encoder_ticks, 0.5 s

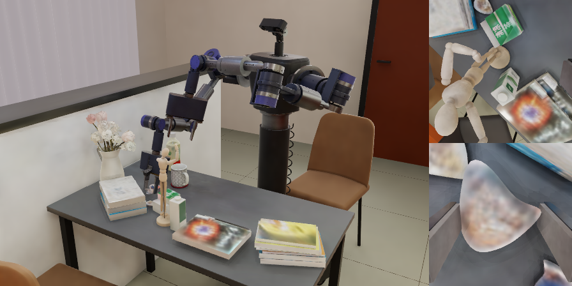R joints 145 -92 -101 -55 8 91 7, 625 -94 41, 27 9 -96, 34 -94 0, 54. L joints -22 71 11 -83 -100 79 30, 557 87 346, 22 -9 -97, -92 32 -24, 90. Camera 1327 1480 891, -53 -78 -34, -83 56 0
3692,1004,900,1426,2141,3088,2125,54,1794,2858,2177,1098,907,2949,2389,90

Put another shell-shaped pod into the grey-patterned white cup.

3768,1007,908,1450,2235,3339,2239,49,1794,2858,2177,1098,907,2949,2389,90
